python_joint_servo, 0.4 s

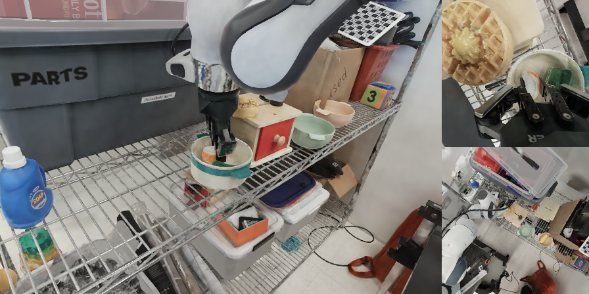R joints -3 54 10 -87 -34 141 -35, 711 41 45, 10 -20 -98, -90 40 -17, 31. Camera 357 382 353, 61 -60 -51, -65 -75 10
arm.servo_j([-0.052, 0.946, 0.175, -1.527, -0.596, 2.467, -0.617])
arm.gripper.move(0.031)

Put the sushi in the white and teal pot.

arm.servo_j([-0.043, 0.966, 0.156, -1.506, -0.607, 2.470, -0.603])
arm.gripper.move(0.000)
